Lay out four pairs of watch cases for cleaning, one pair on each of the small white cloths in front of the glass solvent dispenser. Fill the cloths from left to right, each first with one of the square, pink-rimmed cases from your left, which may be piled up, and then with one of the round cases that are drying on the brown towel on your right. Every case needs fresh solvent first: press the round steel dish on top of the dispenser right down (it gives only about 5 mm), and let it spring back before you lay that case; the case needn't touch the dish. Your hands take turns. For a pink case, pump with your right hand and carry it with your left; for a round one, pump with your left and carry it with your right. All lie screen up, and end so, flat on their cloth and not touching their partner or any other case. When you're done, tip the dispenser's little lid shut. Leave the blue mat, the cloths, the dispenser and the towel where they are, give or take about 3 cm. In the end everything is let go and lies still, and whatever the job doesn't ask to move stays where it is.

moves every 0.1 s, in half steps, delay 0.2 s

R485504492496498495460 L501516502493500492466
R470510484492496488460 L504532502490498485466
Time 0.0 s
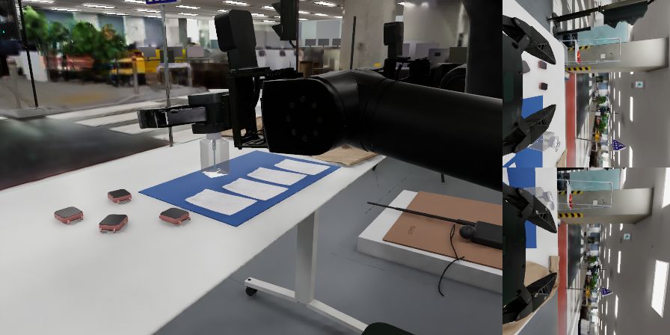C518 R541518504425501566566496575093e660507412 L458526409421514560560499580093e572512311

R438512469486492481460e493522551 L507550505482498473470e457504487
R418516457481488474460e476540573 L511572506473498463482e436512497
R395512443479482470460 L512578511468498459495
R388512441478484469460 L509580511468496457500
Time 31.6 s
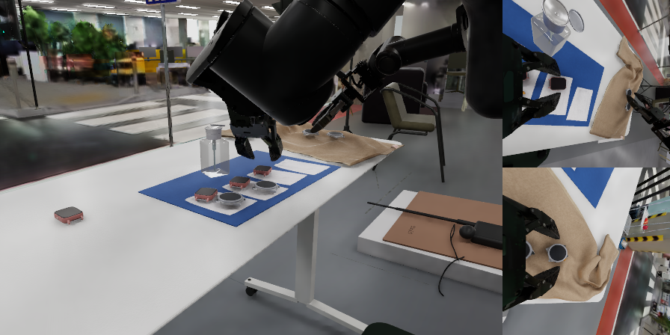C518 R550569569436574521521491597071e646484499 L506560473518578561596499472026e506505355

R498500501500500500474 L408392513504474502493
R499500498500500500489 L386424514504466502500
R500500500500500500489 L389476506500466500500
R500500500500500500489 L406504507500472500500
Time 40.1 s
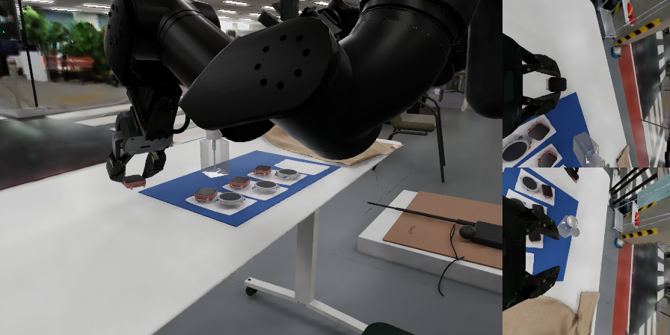C518 R506540500443577529545500589071e615506483 L448561427467577554586500552039e516511332

R596510596501510502500 L619486577501536502490
R596512596500510500500 L617488581503536500490e479490515
R598514598500510500500 L614490583502538499490e473488526
R598516598503510500500 L606492586501536502490
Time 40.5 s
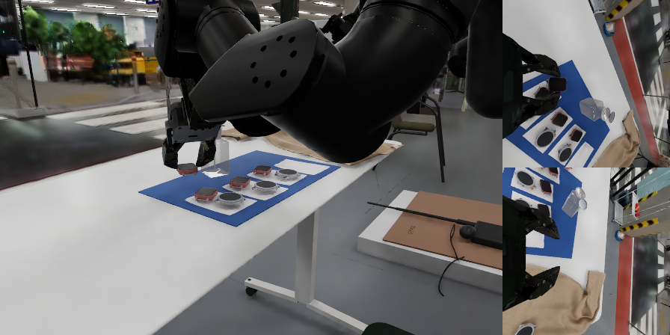C518 R527543521445577531550501587071e638499489 L475559444484577562597499526039e515511335

R599520597503508500500 L608494592501536502490
R597524594500508500500 L608498594501536502490
R601528598502510499500 L602500597501536502490
R598534595502510499500 L599504599500536500490
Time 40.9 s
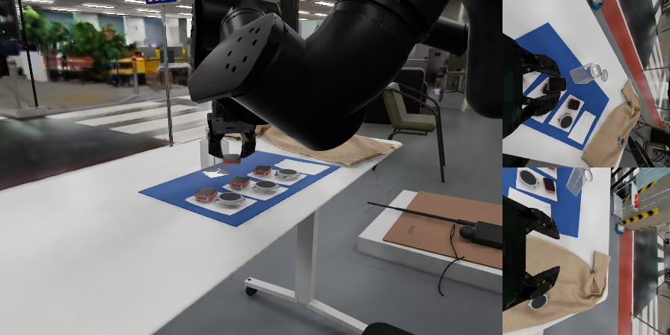C518 R544547538446577534554500584071e652492490 L494559459498577564600500504039e511509344

R598538592500508500500 L598508601500536500490
R590542586500508500500 L590514602501534502490
R585546580502508499500 L586520600501534502490
R554544551 L568528582500528500490
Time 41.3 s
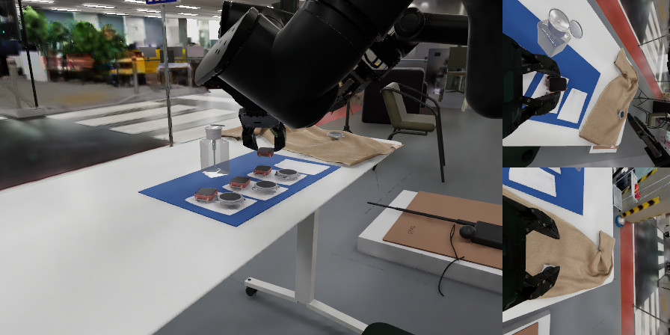C518 R563554556447577537558500581071e662486489 L513561479514577563598500479039e509506360

R533540529 L551532565498520501490
R511522509 L524538534498510501490
R503508503 L513532518
R496498501 L500528503e494494502
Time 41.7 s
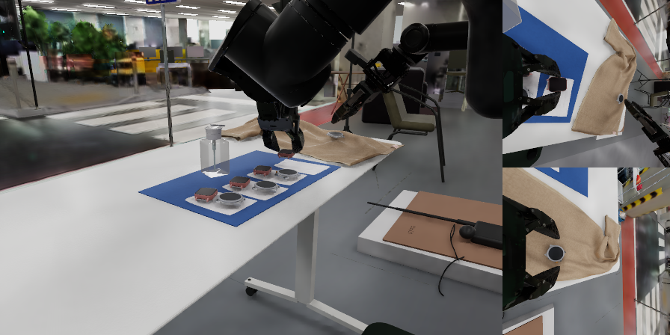C518 R571562563449577538560500580071e664484488 L525567493523577560593500465039e510503373

R496498501 L504518502e493494501
R497496500 L498508501
R497496500 L498502501
R497496500
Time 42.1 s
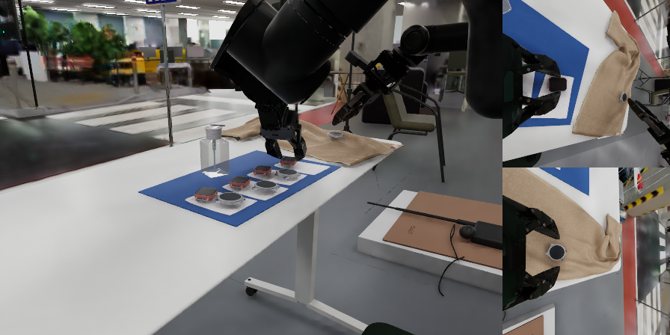C518 R571562563449577538560500580071e664484488 L525572493523577559593500464039e510503375

hold
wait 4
R498516501501502504500 L498498501500502500514
R497532500501502507500 L500498500500502500514
R503544495498500504500 L500484500500500500512
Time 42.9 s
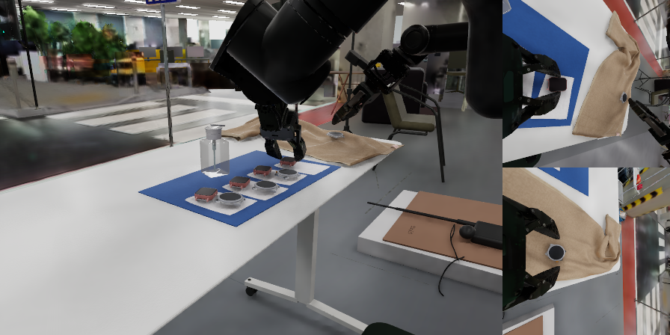C518 R570561564447575540560500580071e664485488 L525572493523577560593500464040e510503375

R505540496498500504500 L500472500500500500505
R503528500 L483452496502496499460
R504524499 L465442490503492500460
R501512502500500500469 L433426481501486502463
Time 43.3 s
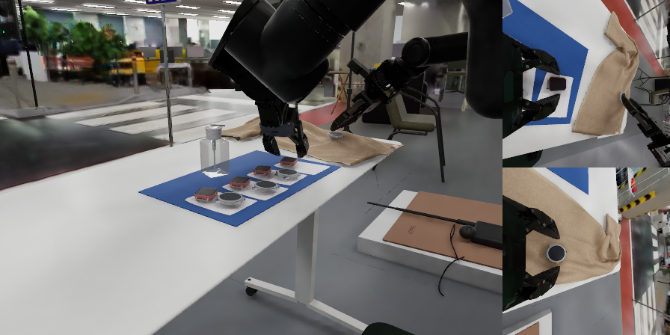C518 R570569563445574539560503580071e664488486 L524567492523577559594499465045e508501373

R501506502500500500469 L417416474500482500481e460474472
R502504499499500498474 L397412470503478500493e458472467
R503504497499500498490 L395418467503478500500
R503504497499500498490 L394424462503476500500
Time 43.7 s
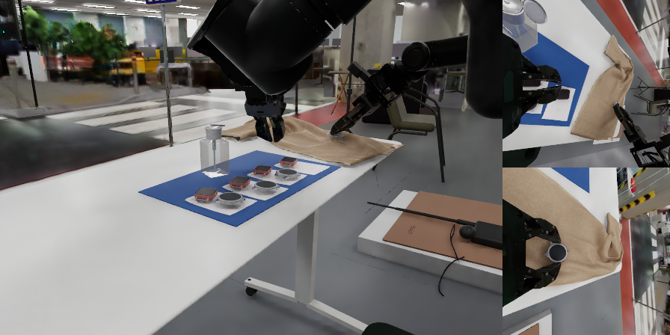C518 R570570563444573539560503580050e663489485 L508553487515577562597499477005e502498368

R503504497499500498490 L392426464503474500500
R502504499 L396444465501476502500
R503504500 L402460469501478502500
L431494475502484499500
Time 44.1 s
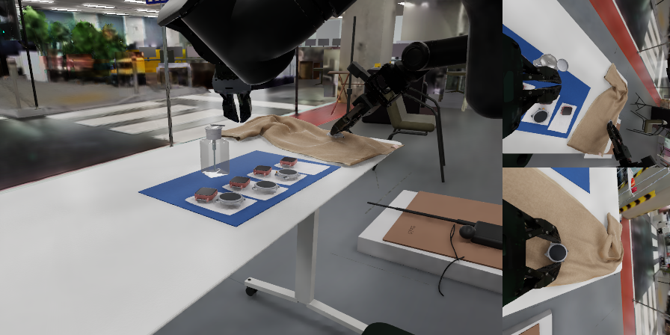C518 R570570563445574539560503580050e663489485 L485540478503577564600500496004e497495362

L453520482502490499500
L482538492e497500484
L495538497e496498490
L503530497
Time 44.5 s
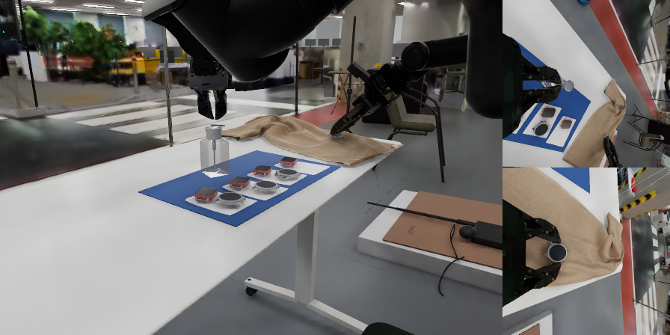C518 R570570563445574539560503580050e663489486 L477542475499576565600500502004e496494359

L502522496
L503516495
L503512495
L502508496
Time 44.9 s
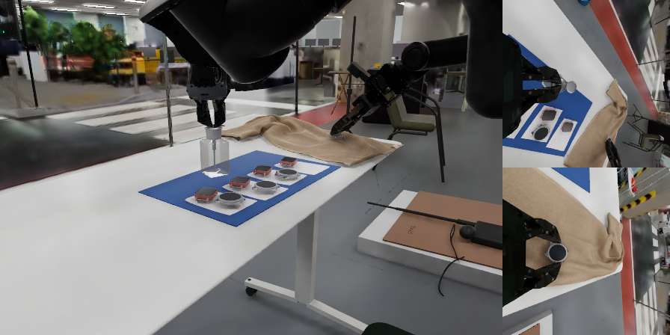C518 R570570563445574539560503580050e663489486 L477545475499576565600500502004e496494357

L502508496
L502508496
L502508496
L502508496
L502508496
R500486497 L500490494
R500472497 L500474494
R486460475503496500490 L488462468500500500540
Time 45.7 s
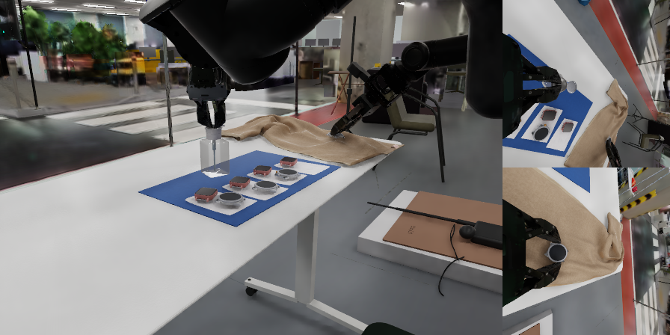C518 R571570563445574538560503580050e664488485 L477545475499576564600500502004e495494356

R469450458505490503490 L474456446501500502540
R451454418504482505490 L456466406500500500540
R445460397504480502490 L454472389502500499540
R437470378503476503490 L442482375501498502540
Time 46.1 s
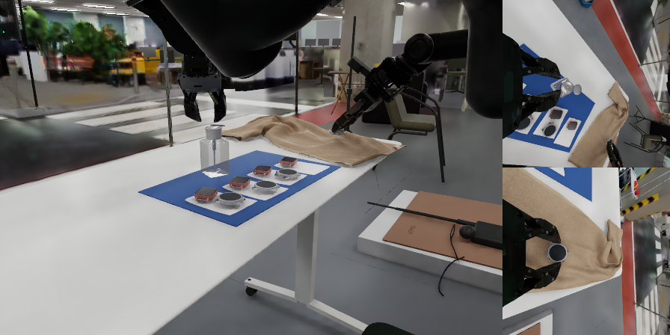C518 R567564551444575535554501584050e667486484 L471539460499577564600499502046e493490344

R434474375503476503490 L448484376501500502540
R437484372504476502490 L448488373501500502530
R434488369503476503490 L448490373501500502518
R437494369503476503490e488526486 L451496379500500500508
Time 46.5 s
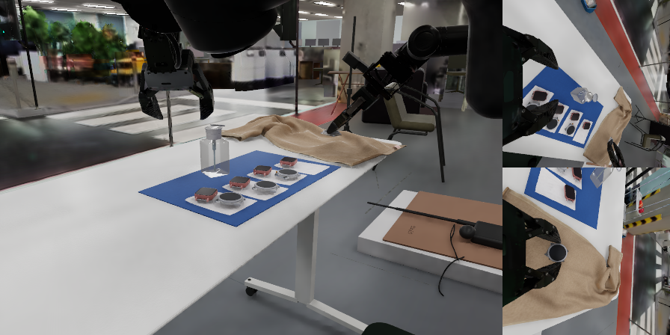C518 R557562529440575528542499591050e669487482 L461537437498577564600500502087e493483324

R436494371503476503490e481532487 L452496386
R435498373503476503490 L464498415
R435502376503476503490 L475500440
R445510397501482504490 L492498475
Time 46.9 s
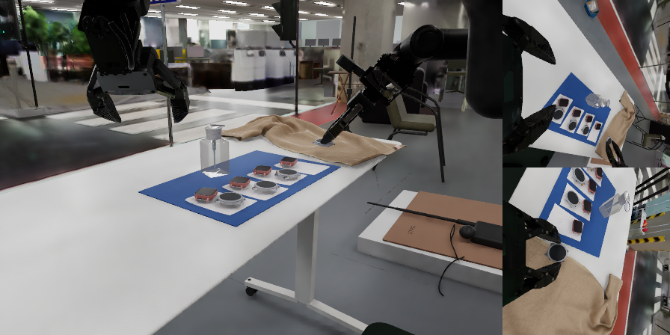C518 R547564504438576519527497596050e666492480 L452536415498577564600501503095e497473307

R455514417501486504490 L495498491
R472518455501492504490 L501494504
R480520477 L501496504
R487516498 L501494504
